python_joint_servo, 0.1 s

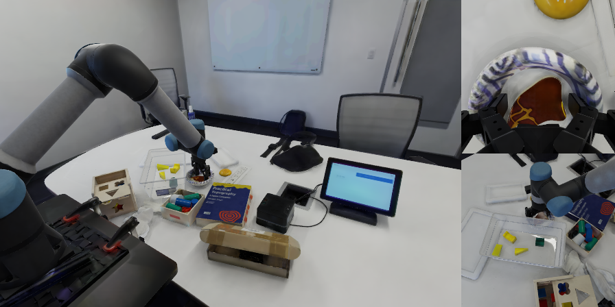R joints -191 -35 90 -145 -90 10, 683 8 21, 0 1 -100, -35 -94 0, 77. Camera -59 -619 656, 76 46 -47, 50 -86 -3
arm.servo_j([-3.330, -0.613, 1.579, -2.535, -1.567, 0.173])
arm.gripper.move(0.077)

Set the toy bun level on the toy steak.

arm.servo_j([-3.330, -0.634, 1.581, -2.516, -1.567, 0.173])
